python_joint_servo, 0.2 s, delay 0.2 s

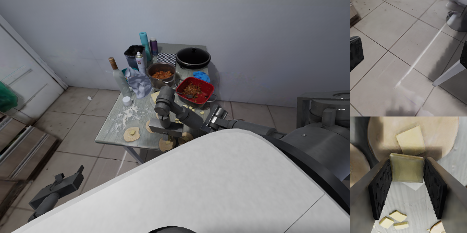R joints 141 -94 -129 -96 29 135 -88, 353 -142 55, 10 -9 -99, 65 76 0, 30. L joints -87 -37 165 -123 44 68 -98, 436 431 -24, 76 0 -65, 0 -100 0, 94. Torso joints 407. Base. Head -27 55. Camera 55 -30 715, 51 -26 -82, -46 -89 0
right.servo_j([2.459, -1.633, -2.250, -1.679, 0.504, 2.351, -1.537])
right.gripper.move(0.030)
left.servo_j([-1.521, -0.647, 2.886, -2.140, 0.761, 1.190, -1.709])
left.gripper.move(0.094)
torso.move(0.407)
base.move(0.000, 0.000, 0.000)
head.move(-0.477, 0.957)

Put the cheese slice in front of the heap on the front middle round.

right.servo_j([2.453, -1.643, -2.266, -1.679, 0.494, 2.347, -1.526])
right.gripper.move(0.027)
head.move(-0.474, 0.956)
